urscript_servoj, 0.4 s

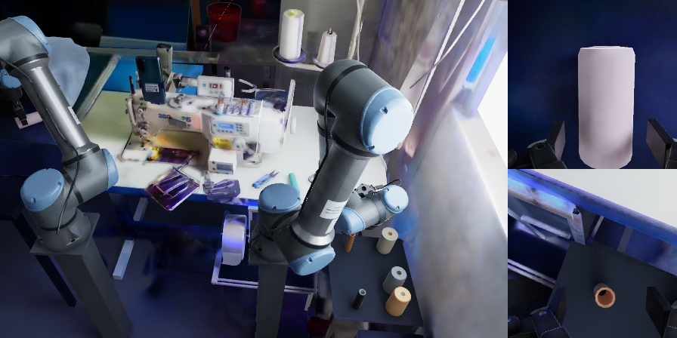R joints -152 -105 -155 -7 112 -82, 107 -602 131, 35 13 -93, 34 -94 0, 69. L joints -44 -128 -90 -51 92 96, 559 721 171, -2 3 -100, -78 -62 0, 70. Camera -722 -267 1242, 70 1 -71, 4 -100 2
servoj([-2.6504, -1.8252, -2.7077, -0.1284, 1.9525, -1.4313]) # right
rq_move(53) # right
servoj([-0.7758, -2.2391, -1.5749, -0.8901, 1.6008, 1.6777]) # left
rq_move(52) # left

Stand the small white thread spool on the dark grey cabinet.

rq_move(54) # right
servoj([-0.7746, -2.2608, -1.5799, -0.8668, 1.6008, 1.6782]) # left
